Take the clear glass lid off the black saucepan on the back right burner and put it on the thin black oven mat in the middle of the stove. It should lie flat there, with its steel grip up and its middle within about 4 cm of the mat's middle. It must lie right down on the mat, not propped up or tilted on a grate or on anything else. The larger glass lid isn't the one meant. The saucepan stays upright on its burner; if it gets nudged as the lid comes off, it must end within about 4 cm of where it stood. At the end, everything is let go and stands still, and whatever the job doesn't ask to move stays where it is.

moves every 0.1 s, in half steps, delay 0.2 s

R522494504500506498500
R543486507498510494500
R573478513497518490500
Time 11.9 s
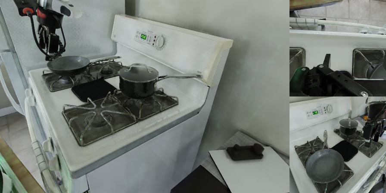C532 R409558402464593500441477577088e387459298

R595472517495524486500
R593474517495524488500
R596476519493524488500
R598478519493526488500
R604478521493526486500
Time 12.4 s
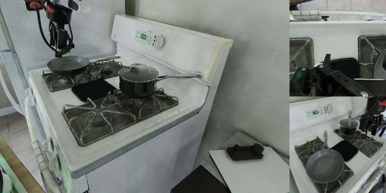C532 R420554404469595502447481583088e388458299

R579484516493520490500
R582486518493520490500
R588488520493522488500
R602486521493526486500
R582488518495520490500
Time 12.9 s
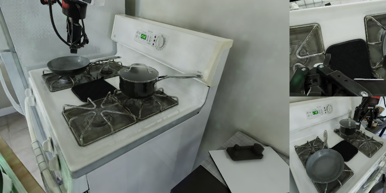C532 R435551406475597503457486589088e390458304

R586490518495522490500
R590492520495524488500
R604492521493526486500
R581494516495520490500
R586496518495520490500
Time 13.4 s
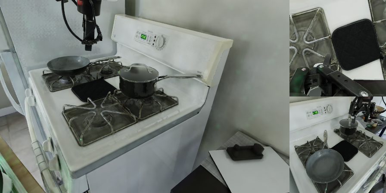C532 R449550408482598504468491594088e394457309

R592496519495522488500
R604496521493526486500
R584496518495520490500
R586500520495522490500
R592502519495522488500
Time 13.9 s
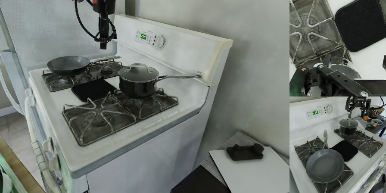C532 R463549411489599503479495598088e400458315

R600502519495524486500
R583502516495520490500
R577502516495518490500
R569502515495518492500
R565502513495516492500
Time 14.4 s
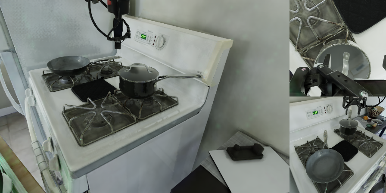C532 R477549413495600502490498599088e406459320

R559502512497514492500
R551502510497512492500
R545502509498510494500
R539500507498506496500
R537500507
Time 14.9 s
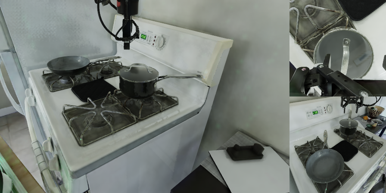C532 R485550415498600500497500600088e410460324

R536500505
R536500503
R532500502
R524500500
R518500499
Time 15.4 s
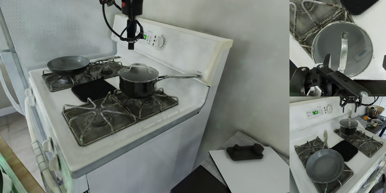C532 R489550416499600500498499600088e412461326

R516498497
R514498497
R514498497
R512498497
R508500497
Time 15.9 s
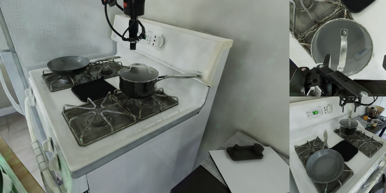C532 R491550416500600500499500600088e413461327

hold
hold
R496500496
R496498496
R496498498
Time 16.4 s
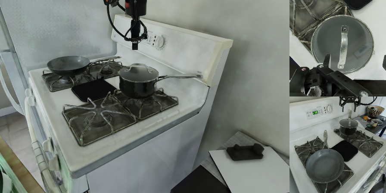C532 R493550416500600500499500600088e414462328

R496498498
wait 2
R507512491502502500500
R517526483502504500500
R522548478
R522562478502506500500
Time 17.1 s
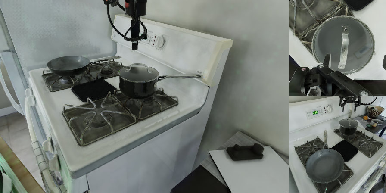C532 R493551416500600499499501600088e414462328

R519568483
R515562489
R510554493
R508542497
R506536500
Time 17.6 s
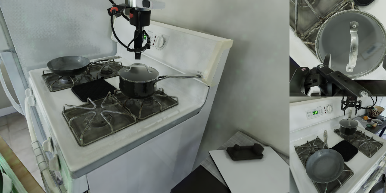C532 R496559412498600498503502600088e417462329

R504530500
R504528498
R504528498
R504530498
R504526500
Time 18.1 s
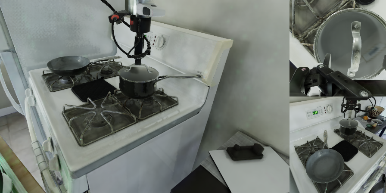C532 R496564412498600498503502600088e418463330

R504520500504500496460
R504516500504500496460
R504512500504500496460
R504510500504500496460
R504510500504500496460
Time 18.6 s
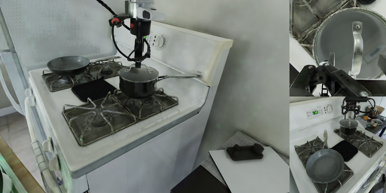C532 R497566412498600498503502600071e418463330

R502510498504500498460
R502506496502500498460
R500502496502500500462
R498496498502500500472
R498494498500500500481
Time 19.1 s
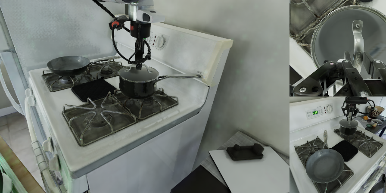C532 R497568412500600499503501600023e418463330

R498494498500500500483
R498494498500500500483
R498494498500500500483
R498494498
R498494498
R498494500
R498494500
R500496500
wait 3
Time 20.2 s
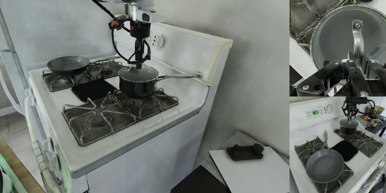C532 R497568411500600500503500600017e418463330

hold
R500476500
R500454500
R474430506
R451414512
R423432522
R404456529
R394482532
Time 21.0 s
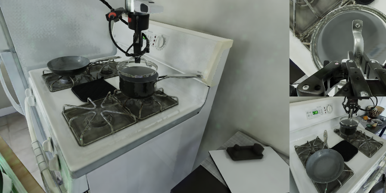C532 R494560411501600500503500600017e414462327

R417500520
R419506516
R419506516
R407504521
R425502519
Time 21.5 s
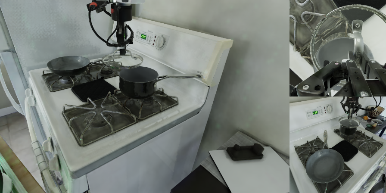C532 R479556416501600499502501600017e408459323

R419502522
R415504522
R406508527
R423506524504502502490
R428522525506502502490
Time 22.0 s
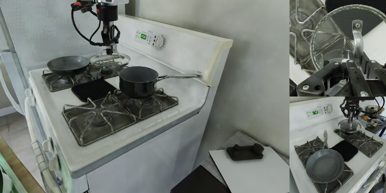C532 R466557418501600497502502600017e403459321

R432538525506504502490
R428554527506504502490
R436572525506504502490
R448584524506504502490
R461590521504504502490
